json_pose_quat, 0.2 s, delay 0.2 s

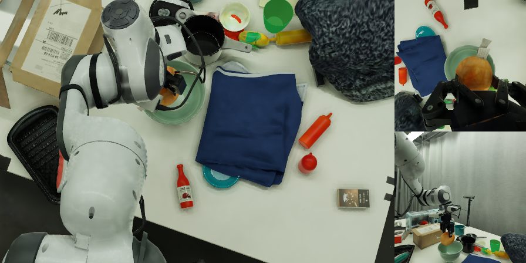R 581 92 146, -3 -16 -99, 11 98 -17, 74. Camera 265 -114 1322, 20 8 -98, 35 -94 0
{"arm": {"position": [0.581, 0.092, 0.146], "rotation": [0.008, -0.055, -0.995, 0.083], "gripper": 0.074}}

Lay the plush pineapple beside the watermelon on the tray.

{"arm": {"position": [0.533, 0.143, 0.145], "rotation": [0.023, 0.005, -0.999, 0.045], "gripper": 0.034}}
